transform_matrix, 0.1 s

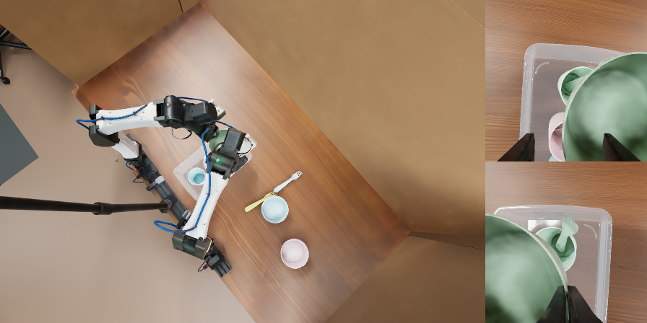R 332 -58 235, 32 21 -92, 4 -98 -20, 3. L 318 58 257, 35 -17 -92, 10 -97 22, 43. Camera 204 -263 1168, 14 17 -98, 77 -64 0
right matrix: 0.946 0.041 0.322 0.332 -0.028 -0.978 0.206 -0.058 0.324 -0.204 -0.924 0.235; gripper: 0.003
left matrix: 0.930 0.104 0.353 0.318 0.173 -0.970 -0.169 0.058 0.325 0.218 -0.920 0.257; gripper: 0.043

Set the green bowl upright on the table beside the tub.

right matrix: 0.946 0.042 0.321 0.332 -0.027 -0.978 0.207 -0.058 0.323 -0.204 -0.924 0.235; gripper: 0.000
left matrix: 0.933 0.107 0.345 0.320 0.171 -0.972 -0.163 0.059 0.318 0.211 -0.924 0.239; gripper: 0.044
